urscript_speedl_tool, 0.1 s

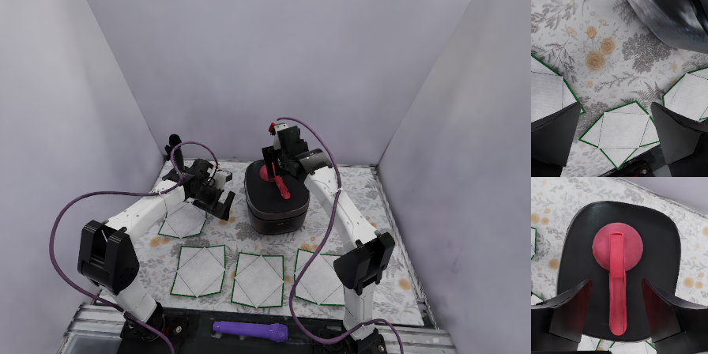R 47 561 533, -26 63 73, 94 0 34, 63. L -176 709 446, 34 89 30, 84 -15 -52, 92. Camera 850, 0 75 66, 100 -1 0

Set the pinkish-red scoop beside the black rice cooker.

speedl(in_tool([0.033, -0.002, 0.013, 0.03, 0.33, 0.04]), a=5) # right
rq_move(101) # right
speedl(in_tool([0.000, 0.000, 0.000, 0.00, 0.00, 0.00]), a=5) # left
rq_move(0) # left
